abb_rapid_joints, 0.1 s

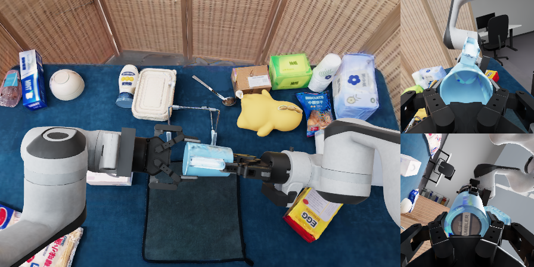R joints -21 20 13 -139 80 78 37, 408 -43 250, -8 97 21, -49 -22 85, 64. L joints -28 -8 26 -152 -85 106 113, 404 19 270, 8 -97 -21, -97 -3 -25, 70. Camera 235 -4 841, 38 3 -93, 10 -99 1
T_ROB_R: MoveAbsJ [-21.4,20.4,12.7,-139.0,80.1,77.9,37.0], vmax, fine, tool0;
T_ROB_R: g_MoveTo 64.3;
T_ROB_L: MoveAbsJ [-27.5,-7.9,26.5,-151.6,-85.5,106.1,113.4], vmax, fine, tool0;
T_ROB_L: g_MoveTo 70.1;

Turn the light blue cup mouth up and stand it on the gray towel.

T_ROB_R: MoveAbsJ [-21.4,20.4,12.7,-139.0,80.0,77.9,37.1], vmax, fine, tool0;
T_ROB_R: g_MoveTo 85.0;
T_ROB_L: MoveAbsJ [-27.5,-7.9,26.5,-151.6,-85.5,106.0,113.5], vmax, fine, tool0;
T_ROB_L: g_MoveTo 30.0;
